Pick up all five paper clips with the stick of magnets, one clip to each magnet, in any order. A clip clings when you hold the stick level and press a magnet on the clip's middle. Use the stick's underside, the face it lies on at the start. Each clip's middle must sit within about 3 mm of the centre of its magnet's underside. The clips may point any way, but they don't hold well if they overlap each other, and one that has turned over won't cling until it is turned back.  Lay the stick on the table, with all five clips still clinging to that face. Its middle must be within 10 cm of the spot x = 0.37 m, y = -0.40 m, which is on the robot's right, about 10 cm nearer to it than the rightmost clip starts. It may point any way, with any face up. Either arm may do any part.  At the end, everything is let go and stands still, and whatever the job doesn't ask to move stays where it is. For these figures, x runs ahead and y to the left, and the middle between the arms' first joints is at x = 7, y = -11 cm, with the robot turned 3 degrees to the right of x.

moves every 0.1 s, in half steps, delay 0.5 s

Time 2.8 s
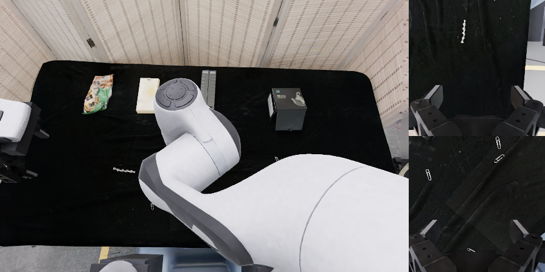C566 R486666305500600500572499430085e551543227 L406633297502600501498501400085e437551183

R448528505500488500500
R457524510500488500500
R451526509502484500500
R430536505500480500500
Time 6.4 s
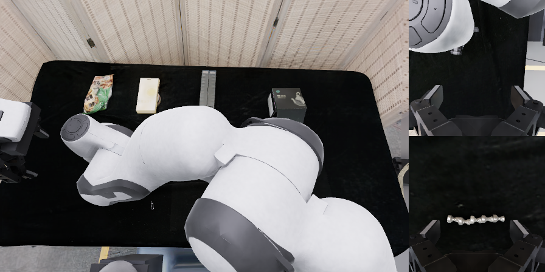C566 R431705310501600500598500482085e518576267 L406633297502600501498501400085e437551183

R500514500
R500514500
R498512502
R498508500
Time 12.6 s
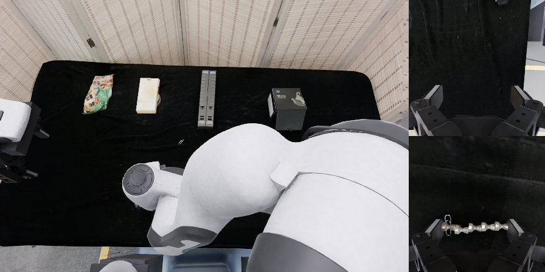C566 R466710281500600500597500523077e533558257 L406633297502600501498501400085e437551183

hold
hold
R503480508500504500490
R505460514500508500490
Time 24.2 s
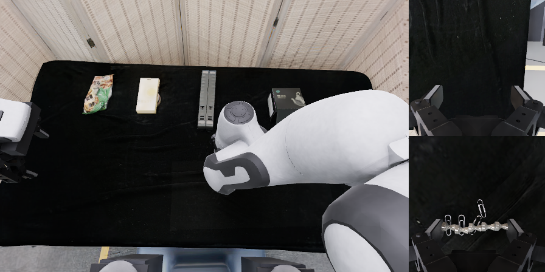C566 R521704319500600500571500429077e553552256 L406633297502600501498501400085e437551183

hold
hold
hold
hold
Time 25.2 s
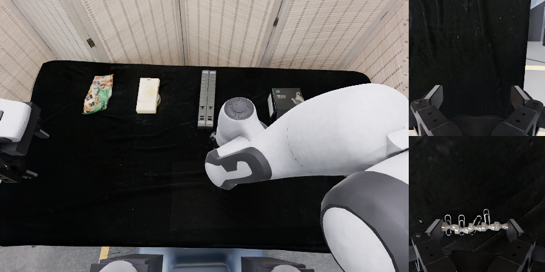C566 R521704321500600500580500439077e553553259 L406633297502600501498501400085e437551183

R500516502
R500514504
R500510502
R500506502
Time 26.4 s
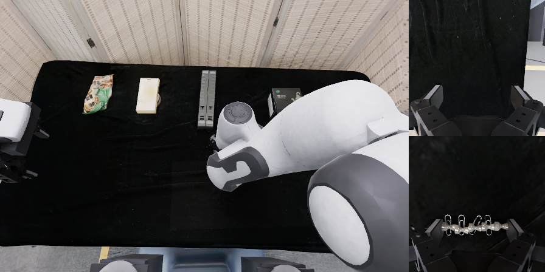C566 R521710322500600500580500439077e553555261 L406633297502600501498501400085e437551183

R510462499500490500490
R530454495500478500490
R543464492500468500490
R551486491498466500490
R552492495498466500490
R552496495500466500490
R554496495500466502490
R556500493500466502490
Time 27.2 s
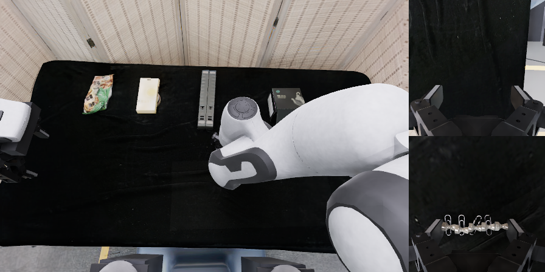C566 R526702321501600500588500453077e556552257 L406633297502600501498501400085e437551183

R554500495500468502490
R552500495500466500490
R552502493500466500490
R532502495500480500490
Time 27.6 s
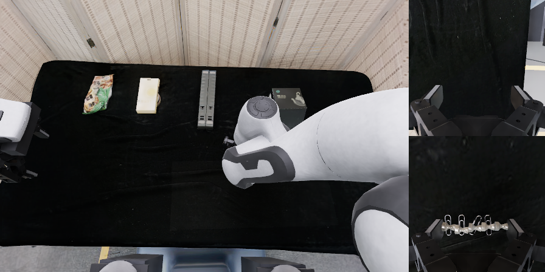C566 R537702320501600500597499477077e560550254 L406633297502600501498501400085e437551183

R528502497502484500490
R524502498500478500490
R534502497500478500490
R526502497500488500490
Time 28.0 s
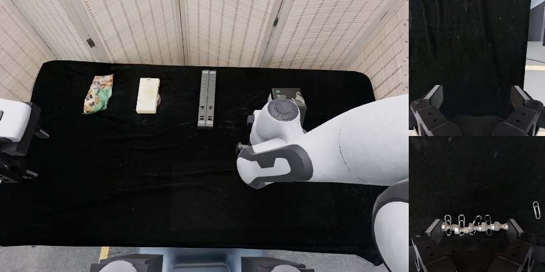C566 R548702319500600499600500501077e564549253 L406633297502600501498501400085e437551183

R512502499500492500490
R508504497500490500490
R518504500500488500490
R520504500500490500490
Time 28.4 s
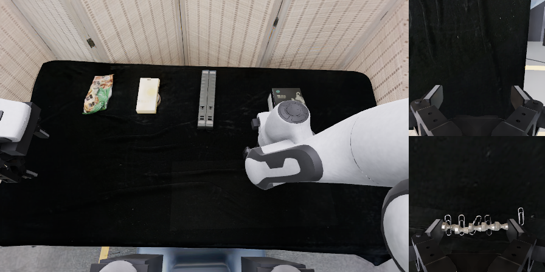C566 R554703319500600499599500515077e566549253 L406633297502600501498501400085e437551183

R516504498500490500490
R512504499500490500490
R514504499502492500490
R510504501
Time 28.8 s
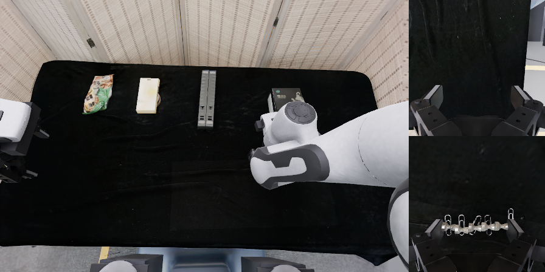C566 R557703318500600499598500522077e567549253 L406633297502600501498501400085e437551183

R504502500
hold
hold
hold
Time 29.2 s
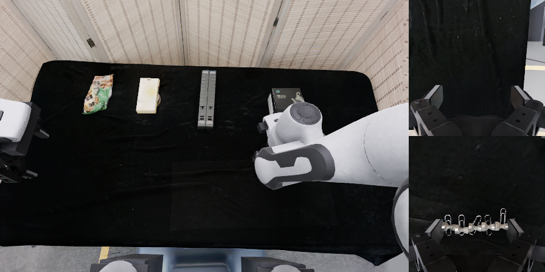C566 R560704318500600500596500528077e569550253 L406633297502600501498501400085e437551183

R500504504500500502490
R501510506
R501510506
R502512502
R502512500
R500516500
R500516502
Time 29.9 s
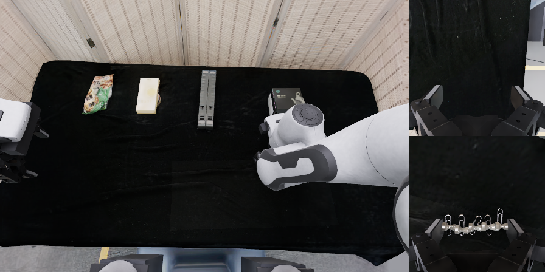C566 R560705318500600500596500528077e569550254 L406633297502600501498501400085e437551183

R502512504
R502510502
R500508500
R500506500
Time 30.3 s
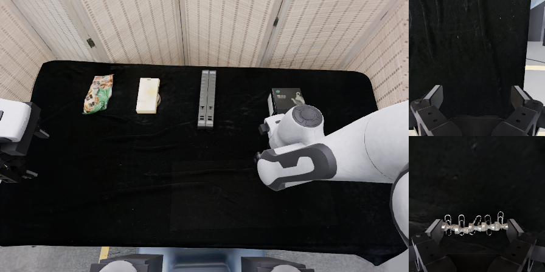C566 R560708318499600500596501529077e570552256 L406633297502600501498501400085e437551183

R502504502
R500506500
R500508500
R500500500
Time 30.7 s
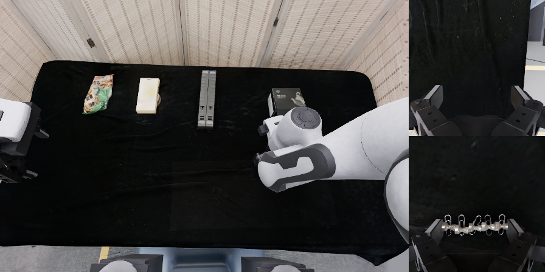C566 R560710318499600500596500529077e571553258 L406633297502600501498501400085e437551183

hold
hold
hold
R505476489
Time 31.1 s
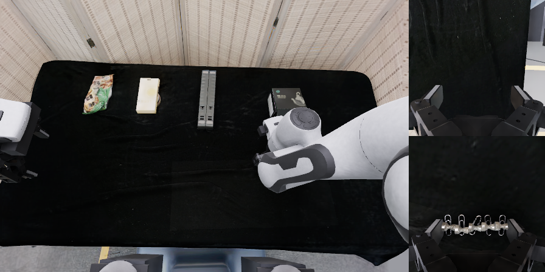C566 R560710319500600500596500529077e571553259 L406633297502600501498501400085e437551183

R510452477
R510458479
R503484488
R494508501
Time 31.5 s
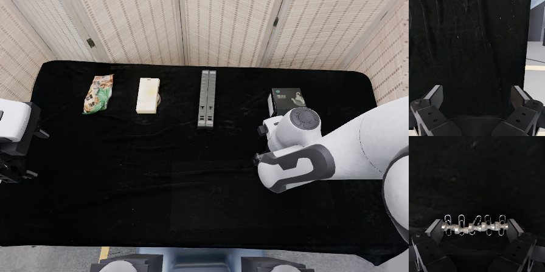C566 R560710319500600500596500528077e570552257 L406633297502600501498501400085e437551183

R498506504
R502498504
R502498498
hold
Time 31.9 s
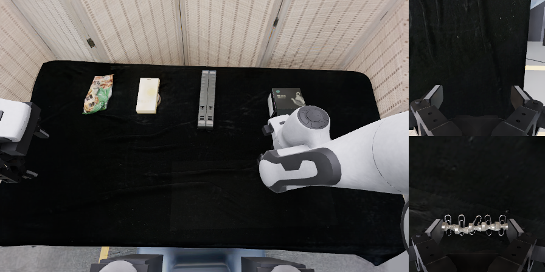C566 R562703315500600500596500529077e569549251 L406633297502600501498501400085e437551183

hold
hold
hold
hold
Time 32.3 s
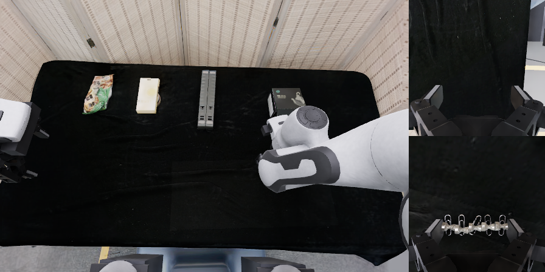C566 R562704316499600500596500529077e570549251 L406633297502600501498501400085e437551183

R508502477
R518504456
R516502462
R513506473
R508512479
R511516471
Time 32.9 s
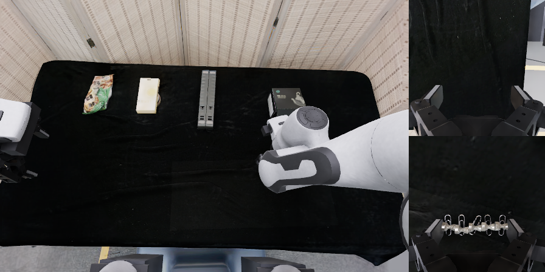C566 R562704315500600500596500528077e569549251 L406633297502600501498501400085e437551183

R510512477
R507508485
R505506487
R503508488
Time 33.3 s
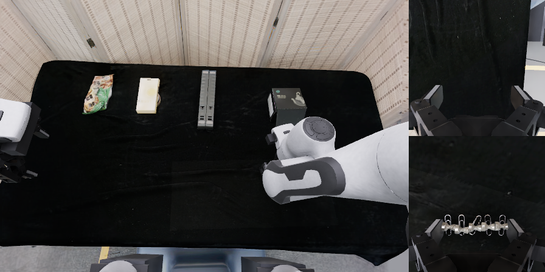C566 R565705307500600500596500528077e570548249 L406633297502600501498501400085e437551183

R503506490
R502510496
R500514498
R498514500
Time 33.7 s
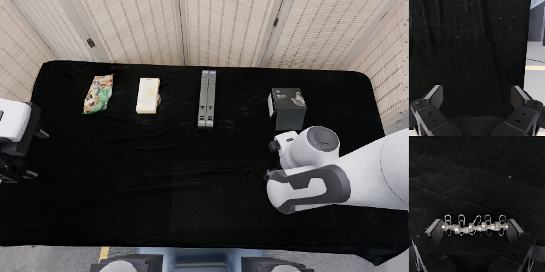C566 R567707303500600500596500528077e571548249 L406633297502600501498501400085e437551183

R498508502
R502500504
hold
hold
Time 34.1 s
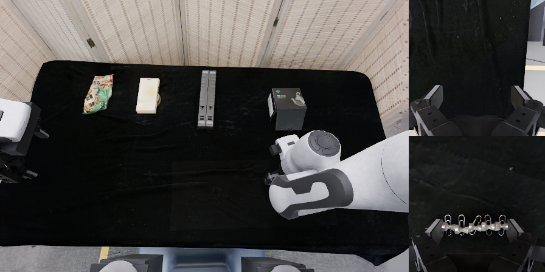C566 R568709301500600500596500528077e571548250 L406633297502600501498501400085e437551183

R500500500500498498514
R500500500500498498508
R500500500500500500508
R500498500
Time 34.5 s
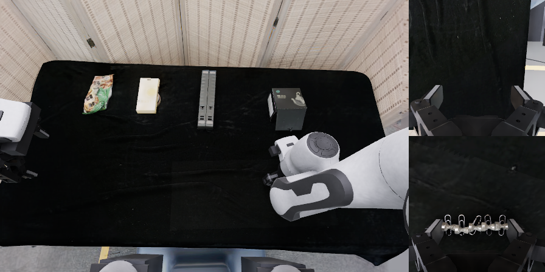C566 R568710301500600500596500528077e571549252 L406633297502600501498501400085e437551183

R500492500
R498484498
R498458498
R502440498
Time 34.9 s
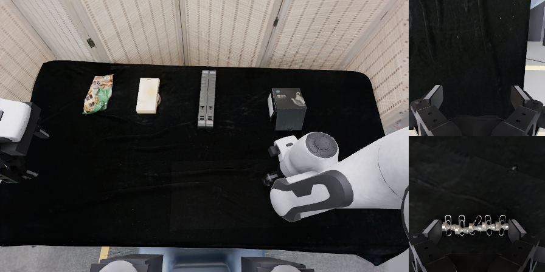C566 R567710302500600500596500529085e571549251 L406633297502600501498501400085e437551183

R502412496
R496396496
R494430497
R496474496
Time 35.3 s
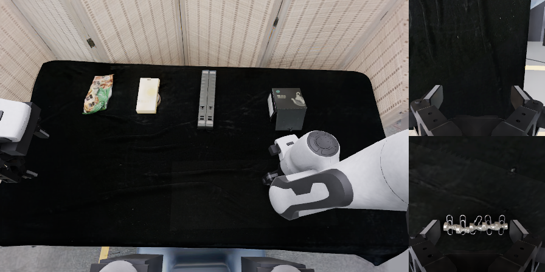C566 R567706302500600500596500529085e568547245 L406633297502600501498501400085e437551183

R502516496
R506510501
R502496504
hold
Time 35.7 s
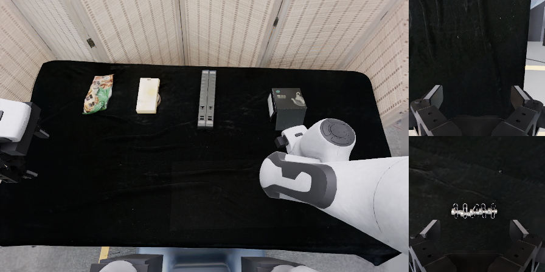C566 R567688302501600501596499529085e557542229 L406633297502600501498501400085e437551183

R498504498
hold
hold
hold
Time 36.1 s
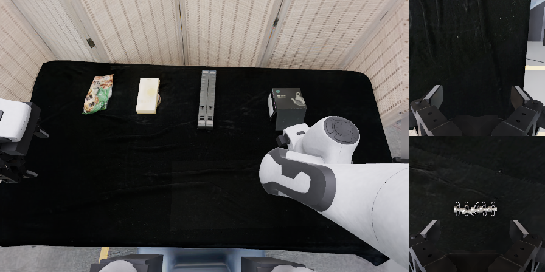C566 R568689302500600500596500529085e555542226 L406633297502600501498501400085e437551183

hold
hold
hold
hold
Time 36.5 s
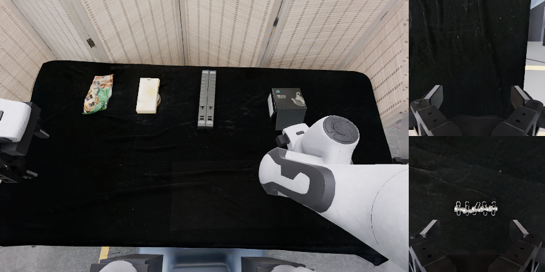C566 R567690302500600500596500529085e555542225 L406633297502600501498501400085e437551183

hold
hold
hold
hold
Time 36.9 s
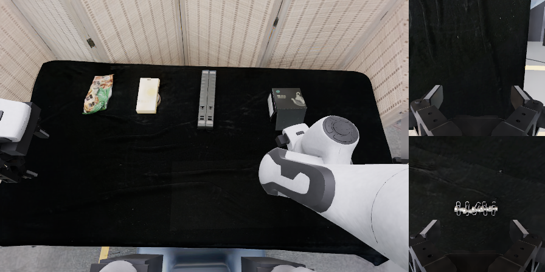C566 R567690302500600500596500529085e555542225 L406633297502600501498501400085e437551183

hold
hold
hold
hold
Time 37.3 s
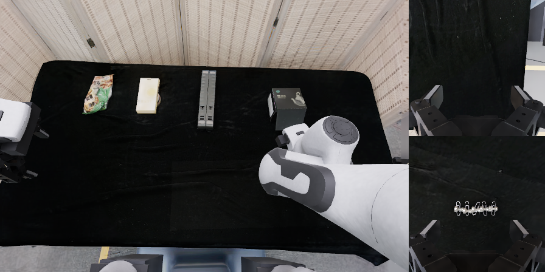C566 R567690302500600500596500529085e555542225 L406633297502600501498501400085e437551183

done
